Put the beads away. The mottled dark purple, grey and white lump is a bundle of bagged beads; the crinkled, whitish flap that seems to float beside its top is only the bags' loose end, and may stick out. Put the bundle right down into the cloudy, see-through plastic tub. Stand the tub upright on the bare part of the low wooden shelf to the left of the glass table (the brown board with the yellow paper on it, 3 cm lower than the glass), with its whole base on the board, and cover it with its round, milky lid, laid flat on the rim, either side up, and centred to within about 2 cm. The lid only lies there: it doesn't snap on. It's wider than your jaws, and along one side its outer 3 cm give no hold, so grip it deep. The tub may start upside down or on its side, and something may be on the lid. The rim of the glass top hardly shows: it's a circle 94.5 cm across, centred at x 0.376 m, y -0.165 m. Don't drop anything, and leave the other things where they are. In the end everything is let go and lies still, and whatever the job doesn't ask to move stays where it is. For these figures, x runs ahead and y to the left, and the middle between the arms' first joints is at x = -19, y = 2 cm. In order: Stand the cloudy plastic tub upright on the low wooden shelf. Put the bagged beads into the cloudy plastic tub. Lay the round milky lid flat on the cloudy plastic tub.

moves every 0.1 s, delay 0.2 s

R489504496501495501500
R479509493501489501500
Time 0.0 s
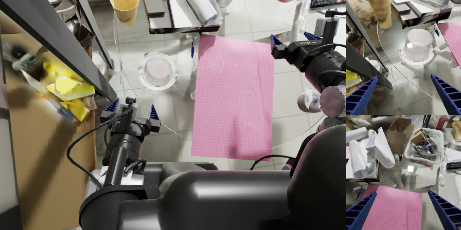C581 R607664326488559580599500514103e617658219 L499694280515558580598498483104e481632162

R462518486501481502500e526496478
R449523482502475502500e535492476
R445529477502472502500
R444528478502472503500
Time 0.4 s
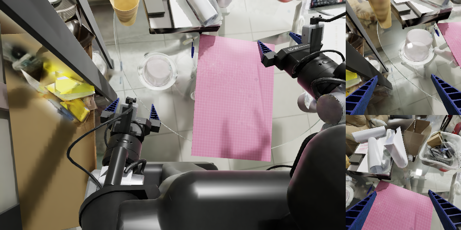C581 R589670321462555575590502544103e623657214 L499694280515558580598498483104e481632162

R446529478501473502500
R444527478502472502500e517494511
R444526479502472503500e513495520
R445527479502472502500
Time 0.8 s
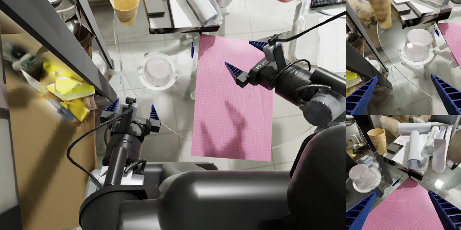C581 R568679314436550558568502574103e629655214 L499694280515558580598498483104e481632162

R445528482502474502500
R445529484502476502500
R452530491501484502500
R460530498500491501500e485499528
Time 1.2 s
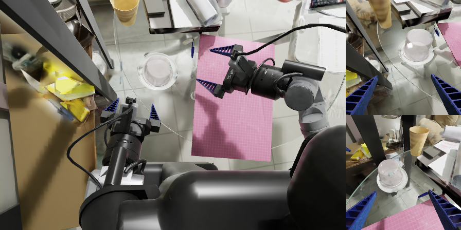C581 R544690306417546530534499594103e630654224 L499694280515558580598498483104e481632162

R474523501499497500500e495496522
R486516502
R495508501
R497502500
